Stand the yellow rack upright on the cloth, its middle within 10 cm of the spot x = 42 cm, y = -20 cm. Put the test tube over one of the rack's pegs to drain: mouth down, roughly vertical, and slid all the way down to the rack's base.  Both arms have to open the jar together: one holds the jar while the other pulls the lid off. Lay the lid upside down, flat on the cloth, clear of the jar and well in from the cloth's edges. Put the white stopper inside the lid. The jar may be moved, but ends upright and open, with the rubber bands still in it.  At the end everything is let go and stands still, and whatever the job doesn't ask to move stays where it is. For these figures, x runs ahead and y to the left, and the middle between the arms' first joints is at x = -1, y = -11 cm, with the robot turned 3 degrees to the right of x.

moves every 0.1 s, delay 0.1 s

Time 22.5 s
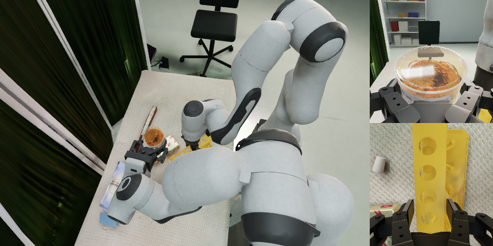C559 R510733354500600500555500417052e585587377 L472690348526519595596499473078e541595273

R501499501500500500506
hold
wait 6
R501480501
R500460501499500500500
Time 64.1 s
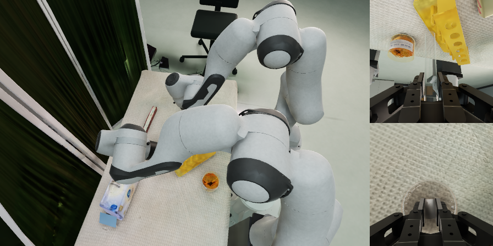C559 R514745410530595507524500403013e570596383 L496707334576564511485501599019e542603293

L496512503
L494512505
L494509505
L493508505
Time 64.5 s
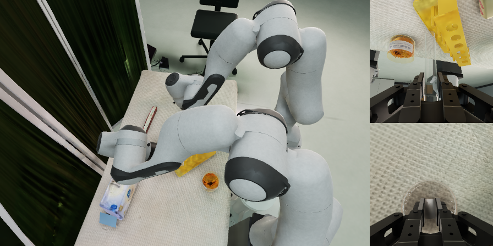C559 R514745410530595507524500403013e570596383 L497709334577563511485501599019e541604293

L493506504
L494505504
L494505504
L495505504
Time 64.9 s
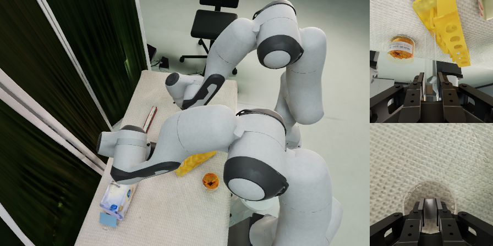C559 R514745410530595507524500403013e570596383 L496709334577563511485501599019e541604294

L495505503
L497504502
L498502500
hold
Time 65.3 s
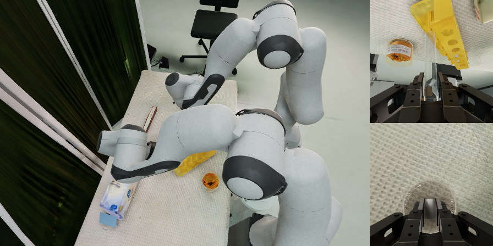C559 R514745410530595507524500403013e570596383 L495711335576564511486501599019e540605294

hold
hold
hold
hold
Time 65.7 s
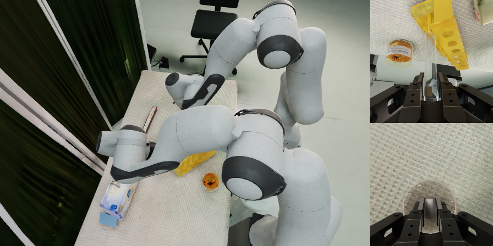C559 R514745410530595507524500403013e570596383 L495711335576564511485501599019e540605294

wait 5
L500501500
L499503500
L499506500
L498508500
L498511500
L498513500
L498515500
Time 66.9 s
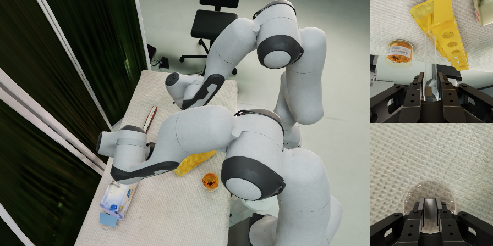C559 R514745410530595507524500403013e570596383 L495712335576564511485501599019e540605294

L498512501
L499512501
L499512501
L498513501
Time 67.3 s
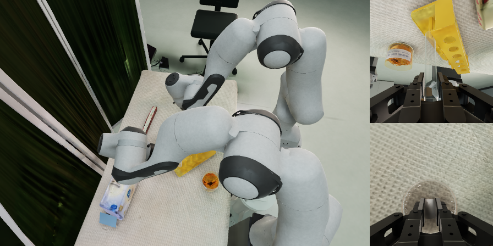C559 R514745410530595507524500403013e570596383 L495715335576564511485502599019e539606295

L498513501
L499514500
L499514500
L499515500
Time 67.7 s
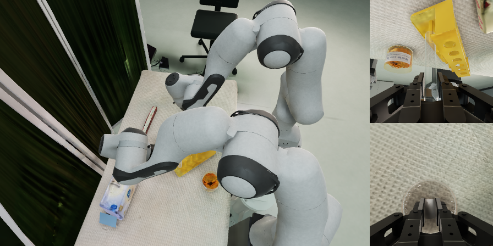C559 R514745410530595507524500403013e570596383 L495717335576564510485502599019e538607296

L499514500
L499514500
L499514500
L499514500
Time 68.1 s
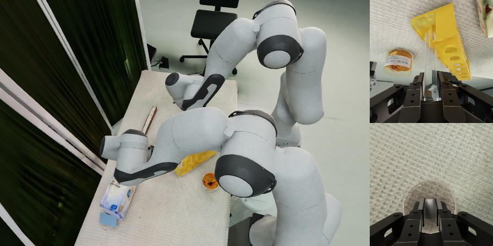C559 R514745410530595507524500403013e570596383 L495720335576564510485502599019e537609296

L499514500
L499511500
L499508500
L499506501
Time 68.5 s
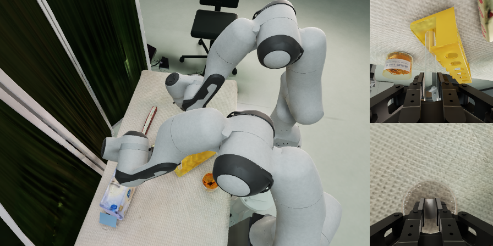C559 R514745410530595507524500403013e570596383 L495722335576564510485502599019e537610297

L499504501
L499504501
L499503500
hold
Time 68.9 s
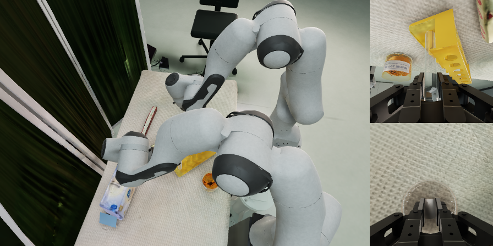C559 R514745410530595507524500403013e569596383 L495723335576564511485501599019e536610297

hold
hold
hold
hold
R500500500500500500522 L500499500500500500536
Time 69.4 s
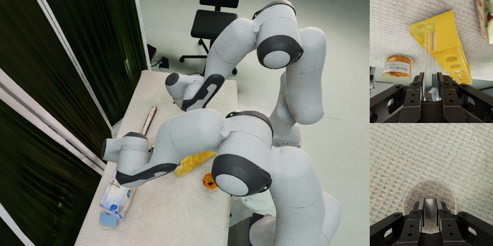C559 R514745410530595507524500403013e569596383 L495724335576564511485501599019e536610297

R500500500500500500522 L500499500500500500536
R500500500500500500522 L501499500500500500536
R500500500500500500512 L501500500500500500525
L501500500500500500512
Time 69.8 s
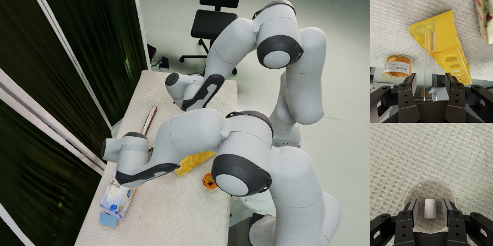C559 R514745410530595507524500403035e569596383 L495724335576564511485500599049e536610297

hold
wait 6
R500485499 L487496498
R500470499 L473493495
R501465499 L469492495
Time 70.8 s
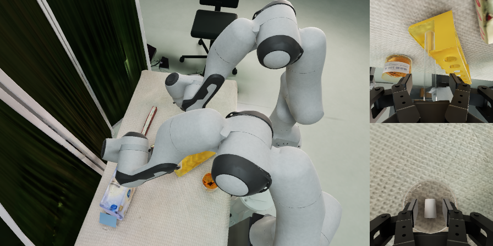C559 R514745410530595507524500403035e570596383 L494724335575565511485500599055e536611297

R507448491500500501540 L459482493500501499530
R515434484500499501540 L453474493499501498530
R524425476501499501540 L458466496498502498528
R531421471502500502534 L466461498497502498515
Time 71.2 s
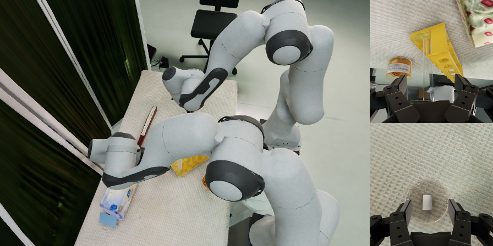C559 R513734408532595506524498403057e577592383 L483718334575565514484497599077e532614295

R532437475502500502522 L480472499496502498500
R529455482502500503509 L491484499496502499500
R524473490502500502500 L497495498496502499500
R520484496503500502500 L501501496495501498500
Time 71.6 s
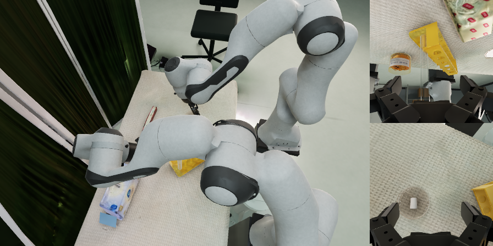C559 R518716400531595505524497403085e592585382 L476709335575565515484496599085e529616294

R516489498503500501500 L501501495495501498500
R514489497503500501500 L501500495495501498500
R514487496503500501500 L499499496496502499500
R514485496503500502500 L499498497
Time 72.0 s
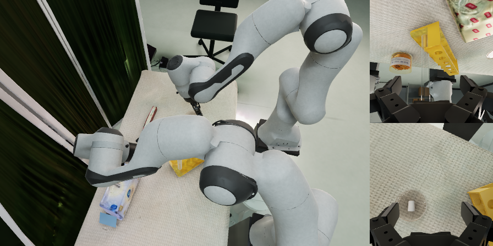C559 R520714399532595505524497403085e596583383 L476710334576564513484498599085e528617294

R513486497503501502500 L499498498
R512488498503501502500 L499499499
R512491499503500502500
R512493500503500502500
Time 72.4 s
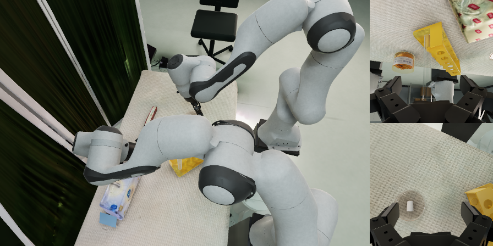C559 R520712398531595505524497403085e598583383 L476710334576564511486501599085e528617294

R512493500503500501500
R511493500503500502500
R509493499503500502500
R506493499
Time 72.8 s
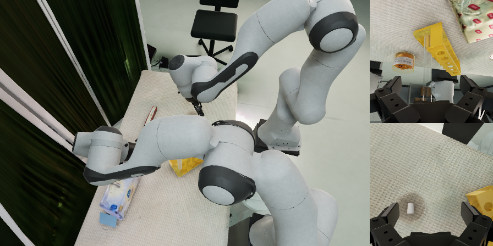C559 R522712398532595507524499403085e599583383 L476710334576564511486501599085e528618294

R503495499
hold
R498501501
R497503502
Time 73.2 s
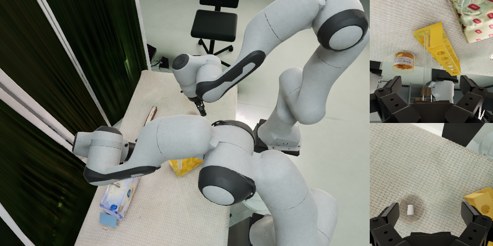C559 R524710398530595508524500403085e603582383 L476710334576564511486501599085e528618294

R497504502
R497504502
R497504502
R497504502
R497504502
R497504502
R497503502
R497502502
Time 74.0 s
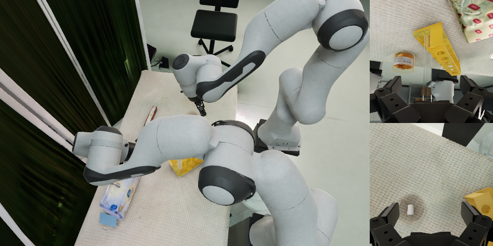C559 R524710398530595508524500403085e603582383 L476710334576564511486501599085e528618294

R498501501
R497500501
R497499500
R498498500
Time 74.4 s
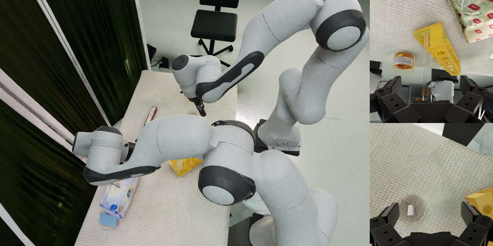C559 R523711398530595508524500403085e602582383 L476710334576564511486501599085e528618294

hold
hold
hold
hold
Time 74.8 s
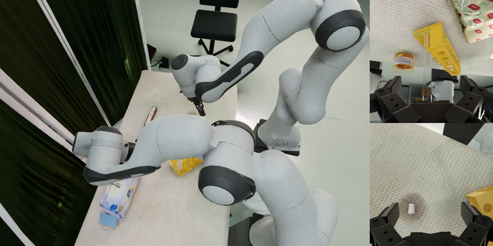C559 R523711398530595508524501403085e602582383 L476710334576564511486501599085e528618294

hold
hold
hold
hold
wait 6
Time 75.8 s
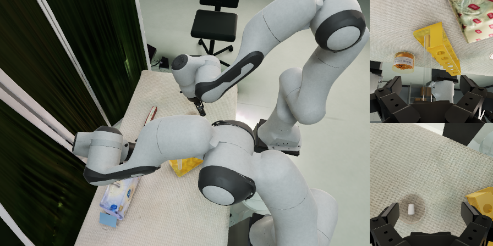C559 R523711398530595508524501403085e602582383 L476710334576564511486500599085e528618294

done
